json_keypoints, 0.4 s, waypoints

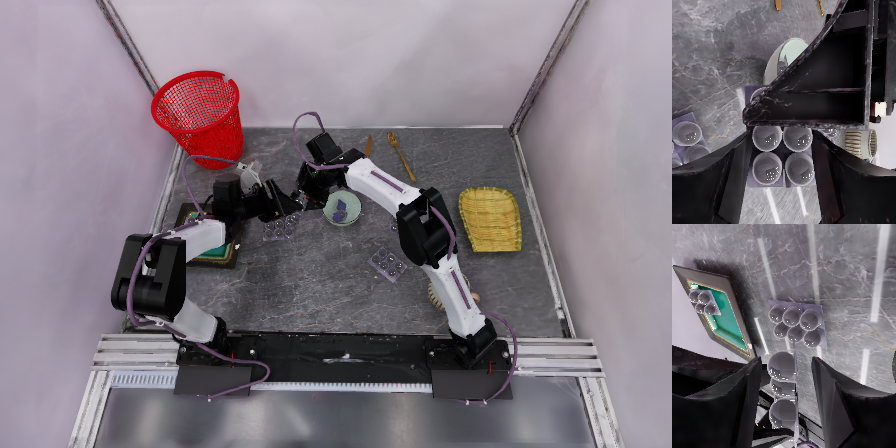R 387 122 99, 20 59 -78, -15 -77 -62, 45. L 357 133 116, 58 -70 -41, -21 -61 76, 50. Camera -170 -23 956, 49 4 -87, 2 -100 -4
{"right": {"points": [362.3, 51.8, 192.6, 391.6, 147.6, 118.8, 381.8, 97.4, 78.5]}, "left": {"points": [287.7, 217.8, 165.0, 350.2, 112.0, 142.3, 364.6, 154.9, 89.3]}}

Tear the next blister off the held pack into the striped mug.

{"right": {"points": [363.4, 54.2, 193.2, 394.3, 150.2, 120.3, 384.4, 99.9, 79.4]}, "left": {"points": [287.7, 217.8, 165.0, 350.9, 114.1, 139.7, 363.9, 152.8, 91.9]}}
